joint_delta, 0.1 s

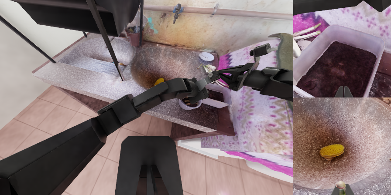R joints -89 87 113 -125 -74 -6 8, 491 -293 141, 75 48 -45, 57 -82 7, 5. L joints 35 3 -61 92 36 -15 -42, 429 -259 72, 9 -93 -36, -100 -9 0, 1. Torso joints 60. Base. Camera 217 26 398, 50 0 -87, 0 -100 0

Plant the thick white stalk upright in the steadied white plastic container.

R515500511507513506456497 L500500500500500500500501 B500500500
